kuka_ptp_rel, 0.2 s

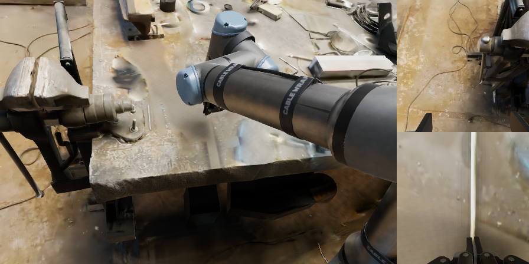R joints -75 -108 -104 -58 90 89, 579 -296 50, 0 0 -100, -96 -27 0, 5. L joints -43 -53 -111 -85 70 41, 374 379 375, 48 1 -88, 2 -100 0, 88. Camera 75 -2 712, 52 -29 -80, -30 -94 15

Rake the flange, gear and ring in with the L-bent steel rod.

R: PTP_REL {A1 -0.69, A2 -1.53, A3 2.67, A4 -1.04, A5 0.00, A6 -3.42}
R: GRIP(0.1)
